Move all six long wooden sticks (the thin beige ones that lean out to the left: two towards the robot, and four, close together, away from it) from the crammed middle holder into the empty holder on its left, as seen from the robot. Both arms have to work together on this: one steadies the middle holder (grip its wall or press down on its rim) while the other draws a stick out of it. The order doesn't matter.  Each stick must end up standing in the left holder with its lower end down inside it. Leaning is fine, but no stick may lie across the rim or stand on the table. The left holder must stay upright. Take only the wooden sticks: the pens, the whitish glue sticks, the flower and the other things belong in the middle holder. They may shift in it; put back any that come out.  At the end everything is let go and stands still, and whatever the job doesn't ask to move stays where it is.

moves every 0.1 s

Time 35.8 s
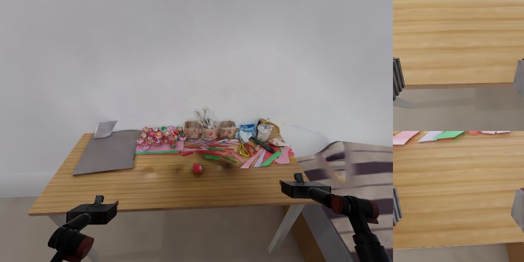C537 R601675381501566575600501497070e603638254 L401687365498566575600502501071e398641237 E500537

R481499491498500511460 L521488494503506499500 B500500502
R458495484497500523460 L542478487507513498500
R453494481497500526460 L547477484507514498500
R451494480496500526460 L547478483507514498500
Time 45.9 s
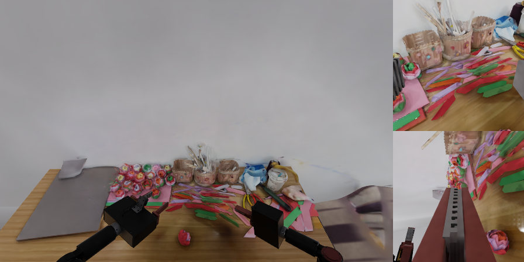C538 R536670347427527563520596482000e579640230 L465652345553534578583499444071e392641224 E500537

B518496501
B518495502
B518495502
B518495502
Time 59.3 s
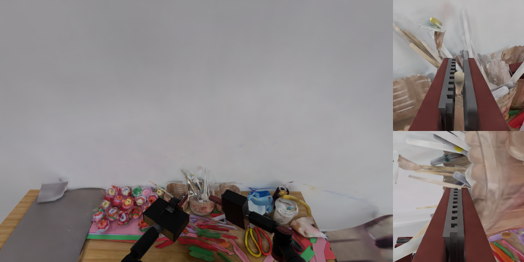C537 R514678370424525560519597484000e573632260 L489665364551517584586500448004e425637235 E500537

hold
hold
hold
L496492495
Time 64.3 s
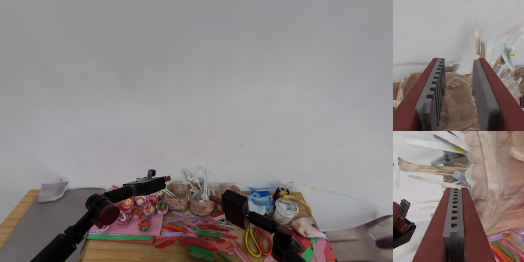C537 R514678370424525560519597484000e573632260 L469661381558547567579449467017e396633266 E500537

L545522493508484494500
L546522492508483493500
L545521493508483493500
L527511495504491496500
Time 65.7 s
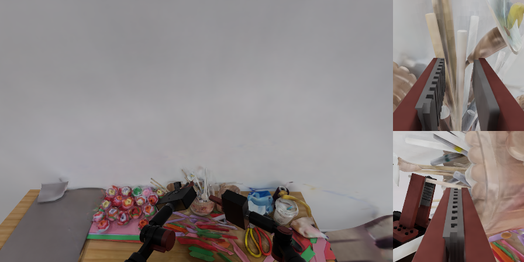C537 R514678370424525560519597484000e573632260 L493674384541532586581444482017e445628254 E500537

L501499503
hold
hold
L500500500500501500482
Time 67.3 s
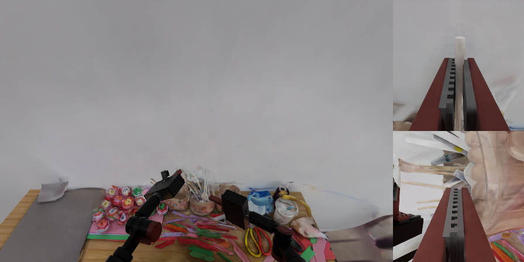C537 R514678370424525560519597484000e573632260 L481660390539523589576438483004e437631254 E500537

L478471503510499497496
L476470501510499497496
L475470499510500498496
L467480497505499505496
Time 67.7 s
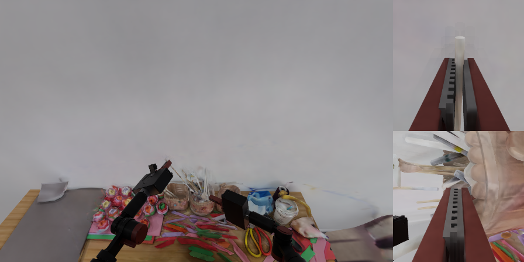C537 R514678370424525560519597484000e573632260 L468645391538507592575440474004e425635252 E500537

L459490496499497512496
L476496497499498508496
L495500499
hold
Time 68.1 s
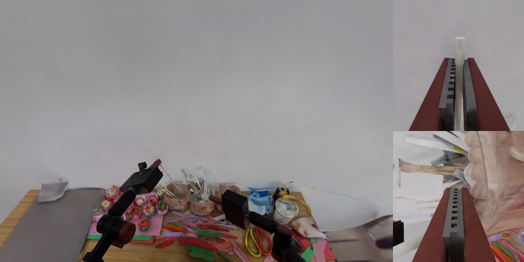C537 R514678370424525560519597484000e573632260 L460643390535511593580446476004e421636250 E500537

hold
hold
L505519499499500502496
L509537498498499504496
L510541498498499504496
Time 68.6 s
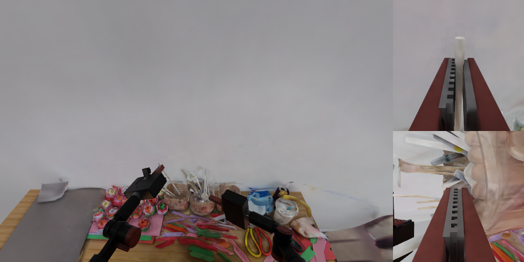C537 R514678370424525560519597484000e573632260 L463654389534514593583449477004e424636250 E500537

L510539499499499504496
L507531499
L504525499
L502512500
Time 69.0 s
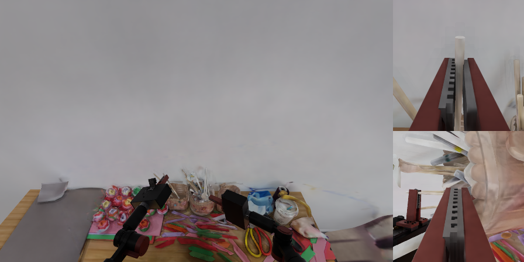C537 R514678370424525560519597484000e573632260 L465667389533516593585451478004e428635251 E500537

L500502500
hold
hold
hold
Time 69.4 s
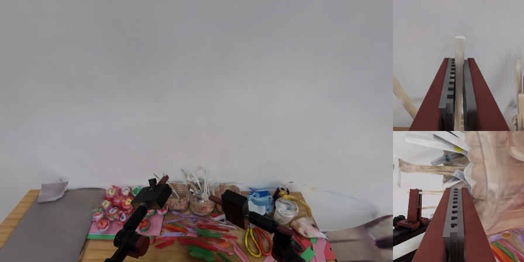C537 R514678370424525560519597484000e573632260 L465667389533516593585451478004e428635251 E500537

L500500500500500500515
L500500500500500500515
L500500500500500500509
hold
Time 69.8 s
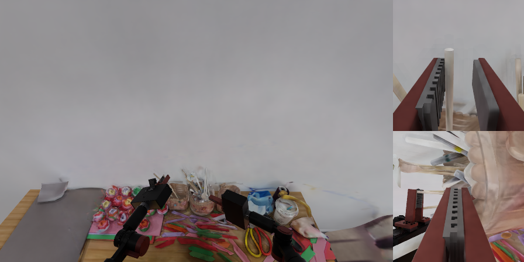C537 R514678370424525560519597484000e573632260 L465667389533516593585451478017e428635251 E500537

hold
hold
L494494492
L489487483
L503493483496503497500
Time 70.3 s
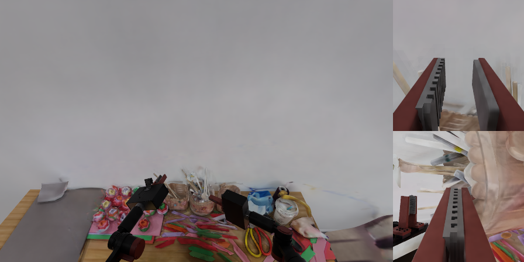C537 R514678370424525560519597484000e573632260 L463663385534516593584450478017e426636247 E500537

L518501487492505494500
L530507494490506493500
L537512500489507492500
L538512503490507491500
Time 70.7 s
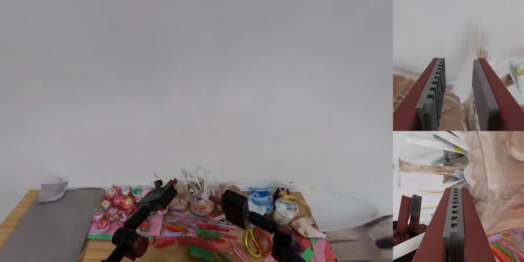C537 R514678370424525560519597484000e573632260 L477667383545525586575437479017e423636250 E500537

L538511503490507491500
L521505502494504495500
L504500501
hold
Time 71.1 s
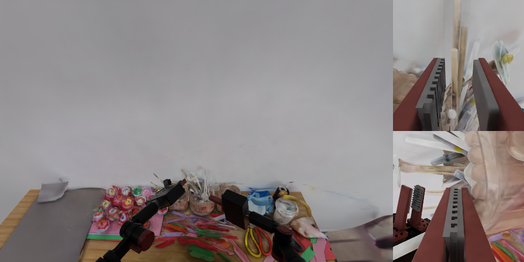C537 R514678370424525560519597484000e573632260 L485669383551528581570431480017e422635257 E500537

hold
L503504507500501500500
L507508513500503499500
L508506515
L508503515
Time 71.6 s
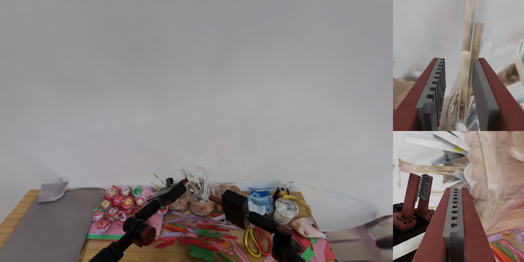C537 R514678370424525560519597484000e573632260 L487673388553528580569431478017e420633264 E500537

L505500508
L501499502
hold
hold
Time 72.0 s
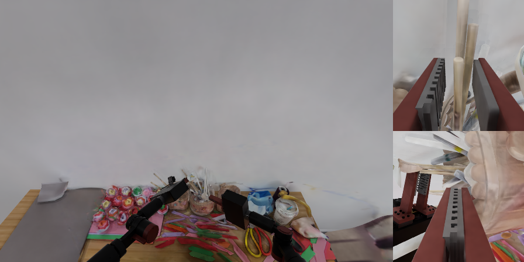C537 R514678370424525560519597484000e573632260 L489672389553528580569431478017e421632266 E500537

hold
L500500500500500500482
L500500500500500500482
L500500500500500500491
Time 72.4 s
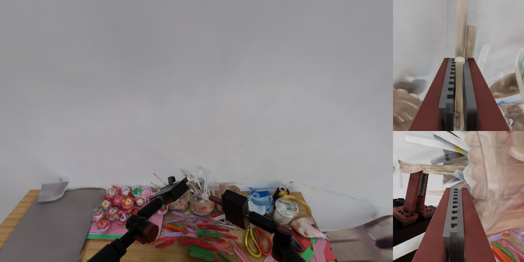C537 R514678370424525560519597484000e573632260 L489672389553528580569431478004e421632266 E500537

hold
hold
hold
L494493502501499500496
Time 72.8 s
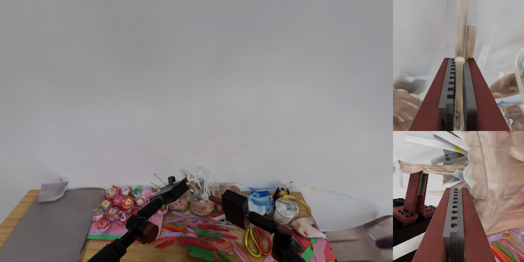C537 R514678370424525560519597484000e573632260 L488672389553527580569431478004e422633265 E500537

L488486504503497500496
L481481503505495499496
L477476501506493499496
L475473500506493500496
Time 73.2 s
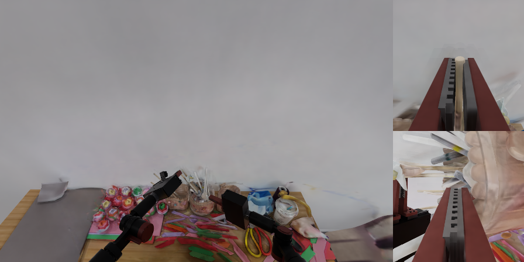C537 R514678370424525560519597484000e573632260 L479661391546520586569431478004e423634259 E500537

L475473499505494499496
L475473500505495499496
L475473500504496500496
L474472500503496500496
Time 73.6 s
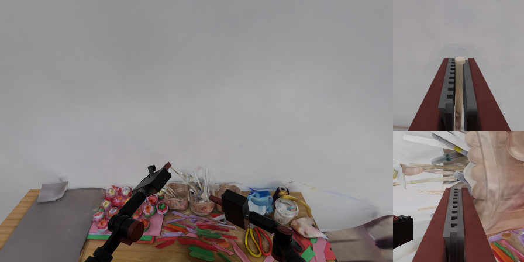C537 R514678370424525560519597484000e573632260 L470650391541513590570432479005e423636254 E500537

L474473500503496500496
L470477495503499508496
L466482489502501515496
L479491493501501509496
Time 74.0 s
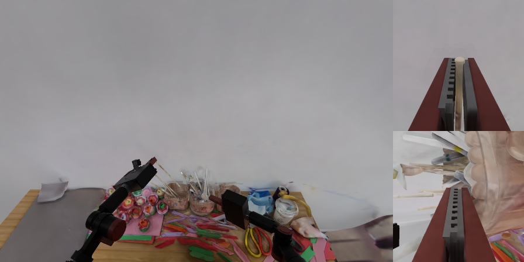C537 R514678370424525560519597484000e573632260 L455639389537514592578442478004e415637250 E500537

L495499498
hold
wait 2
L505518499500501503496
L510535499500501505496
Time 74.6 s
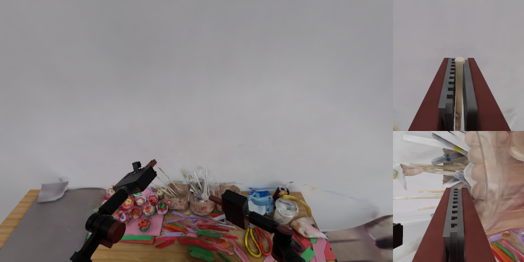C537 R514678370424525560519597484000e573632260 L456645388537516591580445477005e414637250 E500537

L511540498500501505496
L512539498501501505496
L507531498501500503496
L504524499
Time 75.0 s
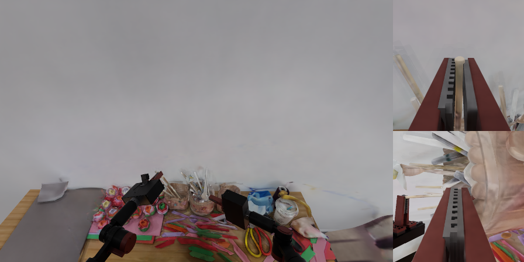C537 R514678370424525560519597484000e573632260 L460661387537518591583449476005e418637249 E500537

L502512500
hold
hold
hold
hold
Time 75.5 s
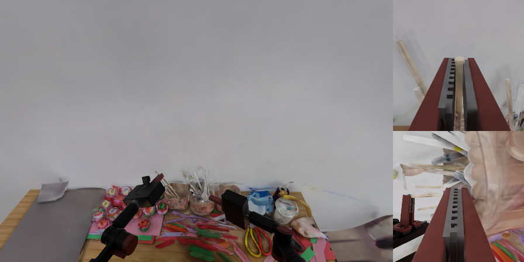C537 R514678370424525560519597484000e573632260 L460663387537518591583449476005e418637250 E500537

L500500500500500501515
L500500500500500501515
L500500499500500500509
hold
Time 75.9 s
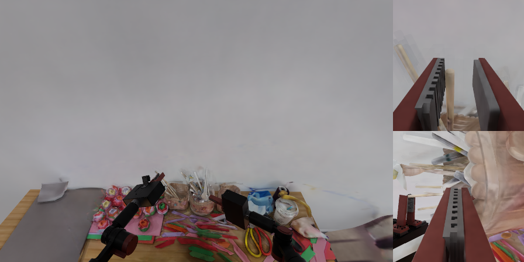C537 R514678370424525560519597484000e573632260 L460662387537517591583450476018e418637249 E500537

hold
hold
L493493489
L485485479499500500500
L506497484495502496500
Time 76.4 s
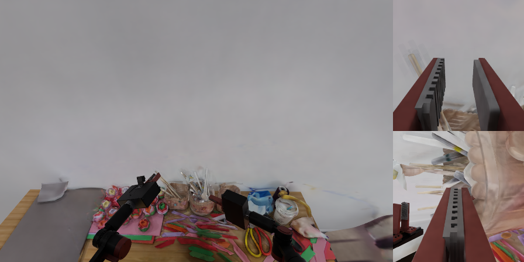C537 R514678370424525560519597484000e573632260 L458658383537518591583449476018e416638246 E500537

L531511492492504492500
L540516498491505491500
L541517502491505491500
L537515506492504492500
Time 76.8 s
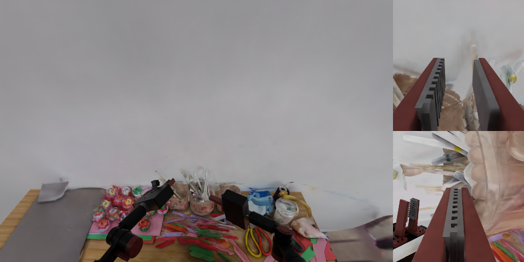C537 R514678370424525560519597484000e573632260 L474666382546525585574436479018e419637250 E500537

L533513509494503494500
L522508513497501497500
L513504516
L511504517
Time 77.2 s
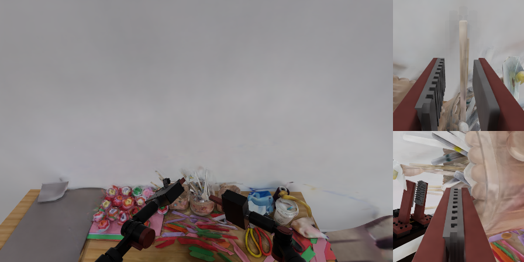C537 R514678370424525560519597484000e573632260 L484671387549527583570431481018e423634259 E500537

L510505516
L506501510
L501499503
hold
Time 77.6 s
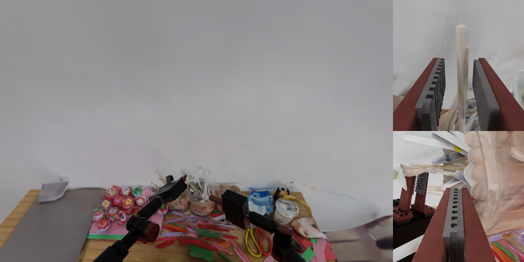C537 R514678370424525560519597484000e573632260 L486671390549527583570431481018e425632263 E500537

hold
L501500500500500500482
L501500499500500500482
L499500500500500500491
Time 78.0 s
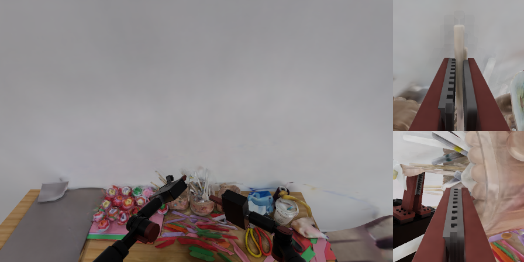C537 R514678370424525560519597484000e573632260 L486671391549526583570431481004e425632263 E500537

L500500500
hold
hold
L493493500502498499496
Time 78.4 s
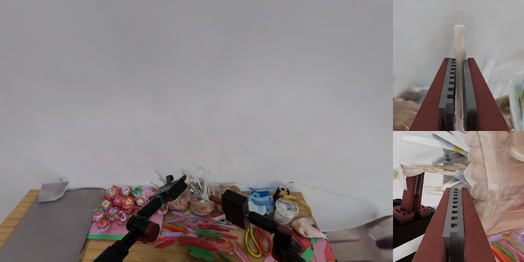C537 R514678370424525560519597484000e573632260 L486670391549526583570431480004e426633262 E500537

L487486499505495499496
L481480498507493499496
L478476498507492499496
L476473500505493499496
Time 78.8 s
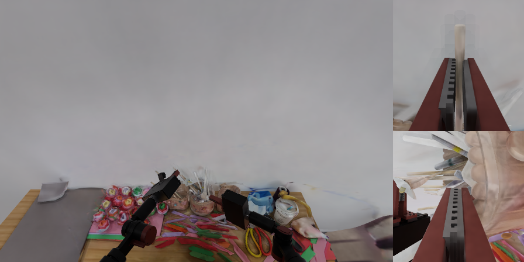C537 R514678370424525560519597484000e573632260 L477660391540517590571432481004e429634255 E500537

L475472501504495499496
L474472501504496499496
L474473500504496499496
L474472500503496500496
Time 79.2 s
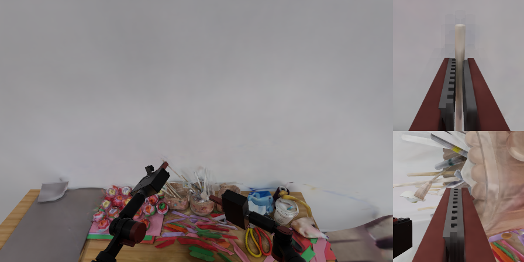C537 R514678370424525560519597484000e573632260 L465647391534510594572433481004e427635251 E500537

L475472500503497500496
L473476496501501507496
L472480492499504515496
L484490495500502510496
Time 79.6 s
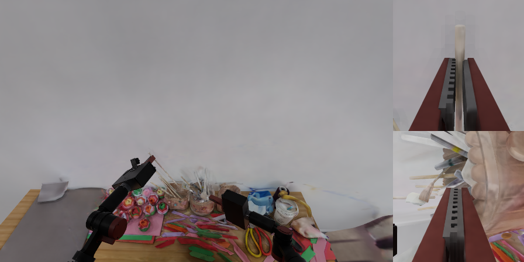C537 R514678370424525560519597484000e573632260 L454637390534513593579442479004e419637249 E500537

L496499499
hold
hold
hold
L506516500499501502496
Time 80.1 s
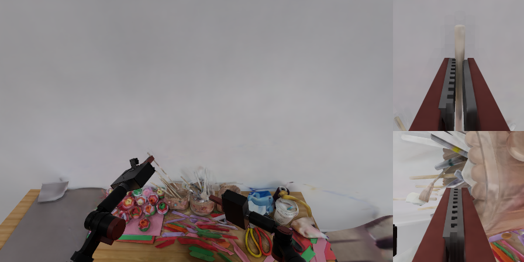C537 R514678370424525560519597484000e573632260 L454639389534514593580444479004e418637249 E500537

L511533500499502505496
L512538500499502505496
L512537500500501505496
L509530499500501503496
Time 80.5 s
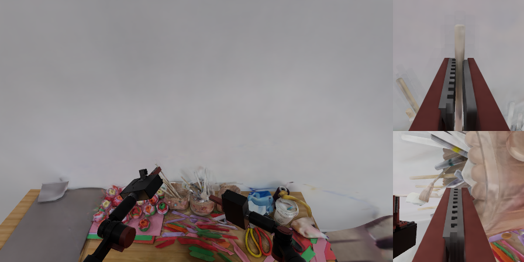C537 R514678370424525560519597484000e573632260 L459655389535518592583449478004e420637249 E500537

L505523498
L502512499
L501503500
hold
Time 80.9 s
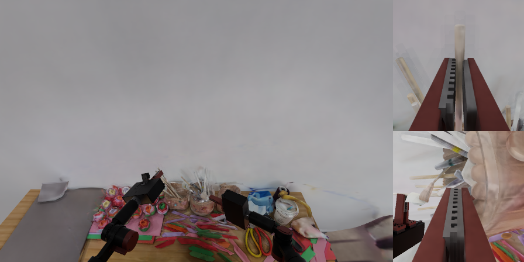C537 R514678370424525560519597484000e573632260 L460659389535518592583450478004e420637250 E500537

hold
hold
L500500500500500501515
L500500500500500501515
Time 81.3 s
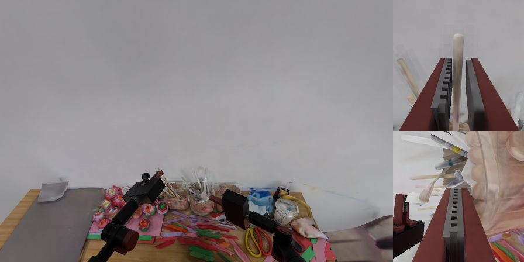C537 R514678370424525560519597484000e573632260 L460659389535518592584450478013e420637250 E500537

L500500500500500500510
hold
hold
hold
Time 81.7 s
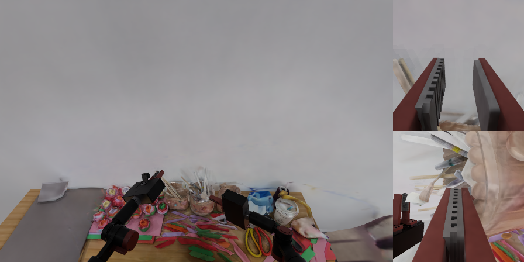C537 R514678370424525560519597484000e573632260 L460659389535518592584450478018e420637250 E500537

L493493490
L486485479
L505497482489501497500
L527511489478502494500
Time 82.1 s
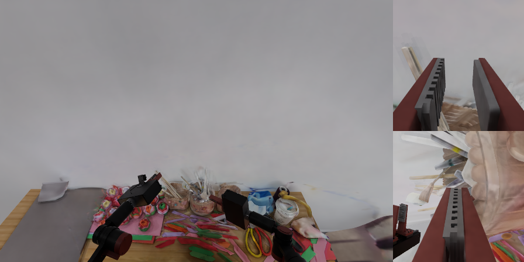C537 R514679370424525560519597484000e573632260 L460658382536527589582446483018e420637246 E500537

L538514495476503493500
L542515499476504493500
L538515504480503494500
L534513507484502496500
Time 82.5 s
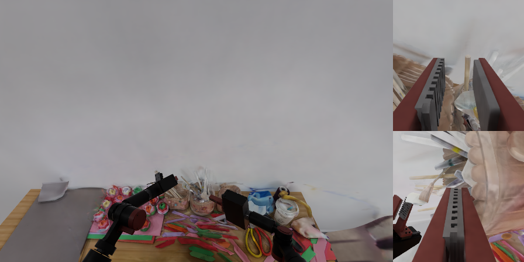C537 R514679370424525560519597484000e573632260 L476664382544548576576435497018e428634255 E500537

L523512510491501498500
L513509514
L509508515
L509509514
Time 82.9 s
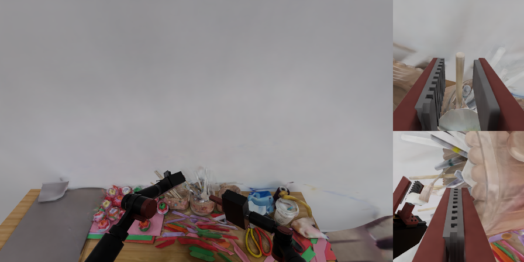C537 R514679370424525560519597484000e573632260 L484670387546554571575434502018e432630264 E500537

L505504508
L501500502
hold
hold
hold
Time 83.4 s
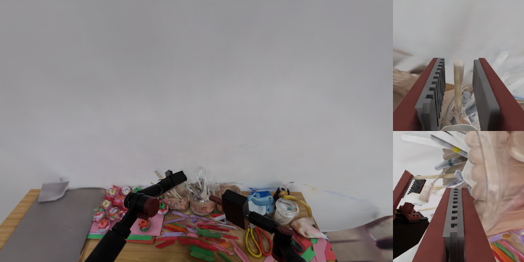C537 R514679370424525560519597484000e573632260 L485670389546554571575434502018e433629266 E500537

L500499501500500500482
L500499501500500500482
L500500500500500500491
hold
